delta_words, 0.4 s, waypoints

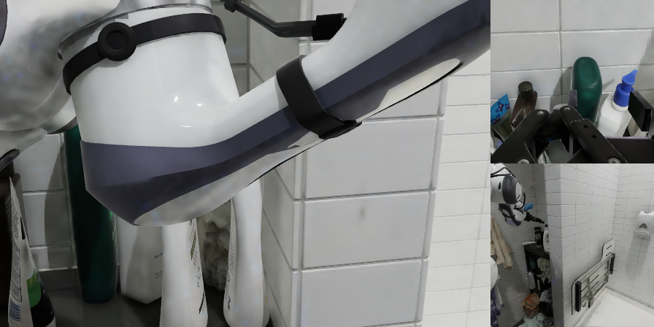R -163 207 664, -4 42 91, 100 0 4, 56. Camera 459, 0 37 93, 100 0 0

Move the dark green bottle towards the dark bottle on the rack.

R left 10 down 11 away 22 tipnear 2 ccw 1 open 1
